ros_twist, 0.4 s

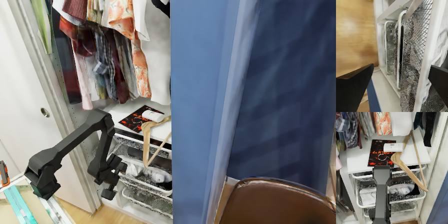R 302 -44 -285, 47 0 -88, 88 0 47, 86. Camera -246 -594 674, 74 35 -57, 41 -91 -2

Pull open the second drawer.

twist: {linear: {x: -0.058, y: -0.002, z: 0.006}, angular: {x: 0.00, y: 0.11, z: 0.00}}
gripper: {position: 0.086}
